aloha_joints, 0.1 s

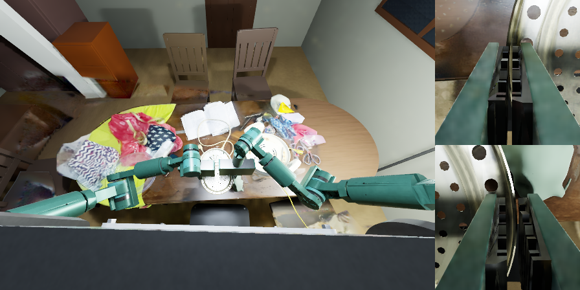R joints -74 103 59 -85 -1 104 46, 296 -70 180, 0 0 -100, 3 -100 0, 6. L joints 54 99 -28 -80 -29 103 -81, 287 98 182, 0 0 -100, 0 -100 0, 3. Torso joints 116. Base. Camera 62 -3 916, 49 2 -87, 2 -100 -1
[0.945, 1.721, -0.485, -1.395, -0.501, 1.795, -1.420, 0.04, -1.287, 1.790, 1.028, -1.478, -0.019, 1.821, 0.811, 0.08, 0.116, 0.000, 0.000, 0.000]

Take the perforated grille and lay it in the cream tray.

[0.948, 1.715, -0.485, -1.400, -0.498, 1.793, -1.419, 0.00, -1.287, 1.789, 1.028, -1.478, -0.019, 1.822, 0.810, 0.00, 0.116, 0.000, 0.000, 0.000]
